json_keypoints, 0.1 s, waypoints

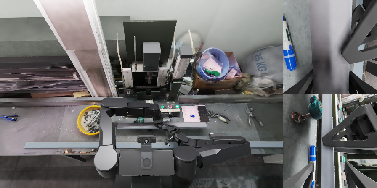R 262 -161 102, 71 64 -29, 38 0 93, 49. L 284 -117 95, -36 -27 -89, -93 1 38, 49. Camera -89 24 1266, 48 0 -88, -1 -100 0
{"right": {"points": [176.5, -238.1, 137.0, 248.9, -161.2, 70.5, 275.0, -161.4, 134.5]}, "left": {"points": [327.8, -84.8, 202.1, 252.0, -116.8, 108.1, 316.3, -117.2, 82.0]}}

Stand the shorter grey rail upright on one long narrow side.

{"right": {"points": [182.1, -239.3, 131.1, 255.3, -163.4, 64.8, 280.5, -163.0, 126.9]}, "left": {"points": [325.8, -83.9, 200.5, 269.8, -116.5, 98.5, 295.9, -116.7, 88.1]}}
